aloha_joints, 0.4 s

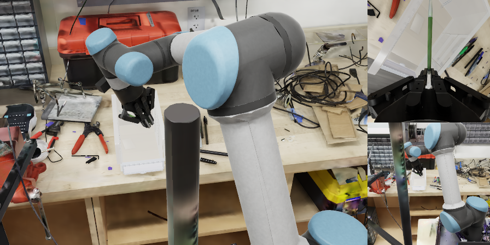R joints -153 -64 89 -109 -111 -9, 532 318 146, 7 -36 -93, 58 -74 33, 8. Camera -527 391 899, 80 -14 -58, -17 -99 0
[-2.678, -1.117, 1.549, -1.901, -1.934, -0.151, 0.09]

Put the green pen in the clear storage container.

[-2.680, -1.011, 1.646, -2.101, -1.933, -0.151, 0.00]
